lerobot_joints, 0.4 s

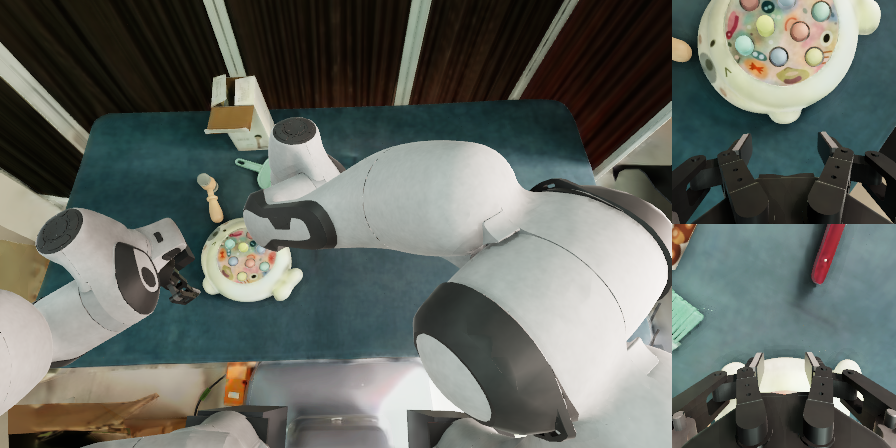R joints 25 26 13 -118 4 144 50, 463 132 83, -7 12 -99, -88 -48 0, 42. L joints 8 -15 12 -168 -12 156 40, 324 351 108, 8 -12 -99, -81 -59 0, 65. Camera 112 6 875, 41 3 -91, 3 -100 -2
{"right_j1.pos": 24.6, "right_j2.pos": 25.9, "right_j3.pos": 13.1, "right_j4.pos": -117.6, "right_j5.pos": 3.7, "right_j6.pos": 143.8, "right_j7.pos": 49.7, "right_grip.pos": 50, "left_j1.pos": 7.9, "left_j2.pos": -14.7, "left_j3.pos": 12.5, "left_j4.pos": -168.3, "left_j5.pos": -11.6, "left_j6.pos": 155.7, "left_j7.pos": 39.6, "left_grip.pos": 76}

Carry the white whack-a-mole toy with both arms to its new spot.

{"right_j1.pos": 24.9, "right_j2.pos": 26.1, "right_j3.pos": 13.1, "right_j4.pos": -117.1, "right_j5.pos": 3.4, "right_j6.pos": 143.6, "right_j7.pos": 50.0, "right_grip.pos": 50, "left_j1.pos": 7.9, "left_j2.pos": -14.7, "left_j3.pos": 12.5, "left_j4.pos": -168.3, "left_j5.pos": -11.6, "left_j6.pos": 155.7, "left_j7.pos": 39.6, "left_grip.pos": 76}
